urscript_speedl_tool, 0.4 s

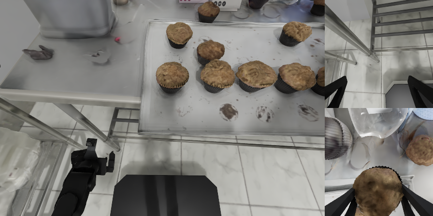R 477 178 541, 3 94 35, 99 0 -11, 63. L -253 597 132, -9 73 67, 99 16 -4, 99. Base. Camera 298, 0 87 50, 100 0 0

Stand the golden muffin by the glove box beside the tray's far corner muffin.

speedl(in_tool([-0.019, -0.064, -0.011, 0.03, 0.01, -0.10]), a=5) # right
rq_move(101) # right
speedl(in_tool([0.000, 0.000, 0.000, 0.00, 0.00, 0.00]), a=5) # left
rq_move(2) # left
set_base([0.000, 0.000, 0.000])
